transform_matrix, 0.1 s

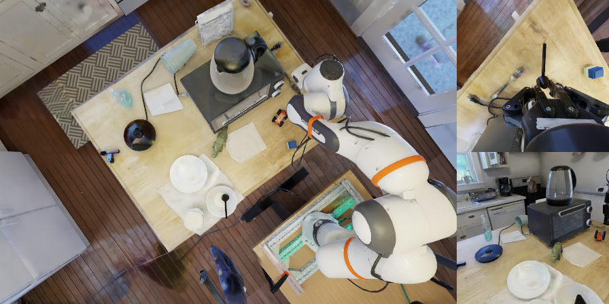R 511 -265 91, -1 0 -100, -70 71 1, 29. Camera 493 142 1126, 3 -3 -100, -62 -78 1
matrix: -0.713 -0.701 -0.009 0.511 -0.701 0.713 0.001 -0.265 0.006 0.007 -1.000 0.091; gripper: 0.029

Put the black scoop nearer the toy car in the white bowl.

matrix: -0.818 -0.572 -0.063 0.498 -0.573 0.820 -0.004 -0.209 0.053 0.033 -0.998 0.098; gripper: 0.000
